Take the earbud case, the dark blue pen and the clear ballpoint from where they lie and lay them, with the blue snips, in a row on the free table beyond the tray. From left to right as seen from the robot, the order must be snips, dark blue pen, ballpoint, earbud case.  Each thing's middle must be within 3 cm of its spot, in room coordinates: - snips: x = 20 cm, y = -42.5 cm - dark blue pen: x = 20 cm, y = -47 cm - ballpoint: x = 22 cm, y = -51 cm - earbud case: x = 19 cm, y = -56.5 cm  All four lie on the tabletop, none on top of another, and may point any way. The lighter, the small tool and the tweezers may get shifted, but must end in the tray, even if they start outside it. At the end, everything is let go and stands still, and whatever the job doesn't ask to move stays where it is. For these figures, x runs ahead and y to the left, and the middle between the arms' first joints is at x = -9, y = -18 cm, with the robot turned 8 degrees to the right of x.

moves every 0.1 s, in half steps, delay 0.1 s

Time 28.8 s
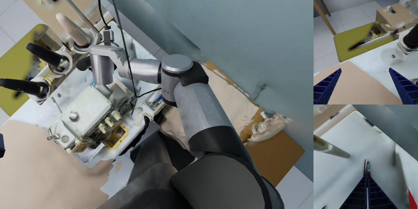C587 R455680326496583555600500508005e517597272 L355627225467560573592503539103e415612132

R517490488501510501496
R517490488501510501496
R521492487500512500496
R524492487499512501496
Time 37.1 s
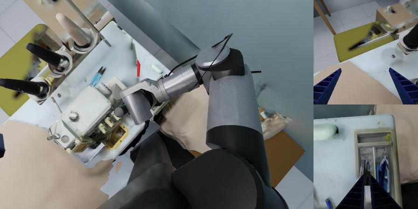C587 R506684275530591531573499432014e543591277 L355627225467560573592503539103e415612132

R474460492490496510500
R469484495482492519500
R483496500487494513500e516470515
R483500497486494512500e514474511
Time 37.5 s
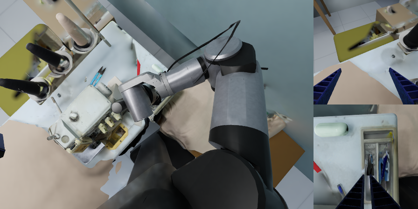C587 R502678275522594525575500434014e546586279 L355627225467560573592503539103e415612132

R475502498480490514500
R477502503483494514500
R479504502483494514500
R476504499479492516500
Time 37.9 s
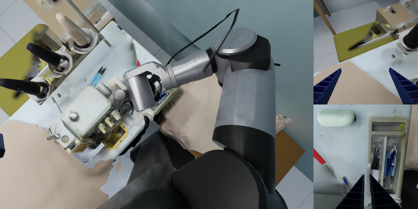C587 R497678275511598514579500438014e549582281 L355627225467560573592503539103e415612132

R480502503482494513500
R482502505485496513500
R480502500483494512500
R483502503485496510500
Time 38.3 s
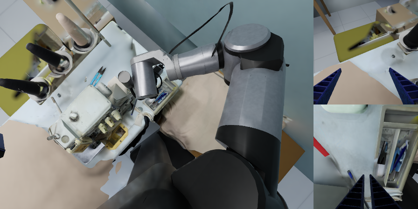C587 R492679274501600501582500443014e552579281 L355627225467560573592503539103e415612132

R485500504487496510500
R487500502489496509500
R489500500489498506500
R489500500489498506500
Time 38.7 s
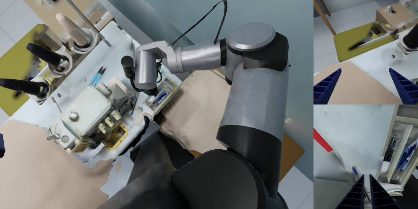C587 R489679275494599492584500446014e553578281 L355627225467560573592503539103e415612132

R486502500490496507500
R486502497490498507500
R489502497492498506500
R493502499494498503500
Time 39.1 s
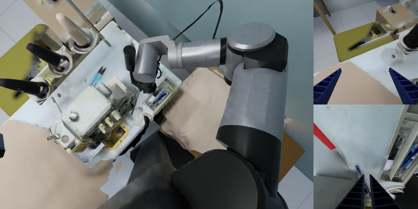C587 R487679275490598485585501448014e553578281 L355627225467560573592503539103e415612132

R491502497493498504500
R489500495492498506500
R489502497492498506500
R489502497490498504500
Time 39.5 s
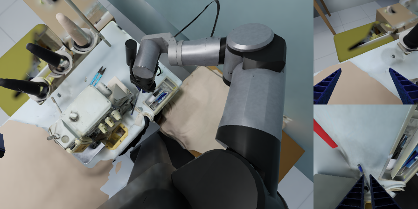C587 R485679275487597480586501449014e552579281 L355627225467560573592503539103e415612132

R489502497490498504500
R489502497492498506500
R489502497492498506500
R491504497492498503500
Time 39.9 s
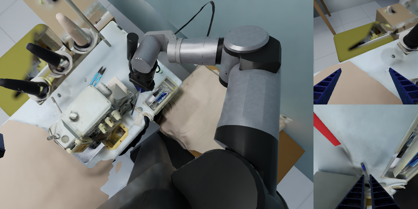C587 R483679275484595474587501451014e551580281 L355627225467560573592503539103e415612132

R494502497
R497500497
R497500497
R499500496
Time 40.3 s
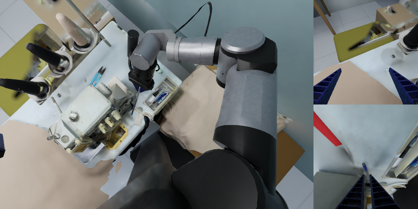C587 R482679275484594471587501451014e550581281 L355627225467560573592503539103e415612132

R497500494
R499500496
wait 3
R500504500496490501511
R499506501492480503511
